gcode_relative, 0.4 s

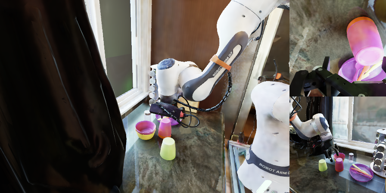R 392 -99 125, -1 -37 -93, 100 -2 -1, 88. Camera 234 544 534, 40 -83 -39, -90 -44 0

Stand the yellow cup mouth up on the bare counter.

G91 G1 X-18.8 Y98.7 Z-4.7 A-10.2 B0.6 C2.3 S87.8
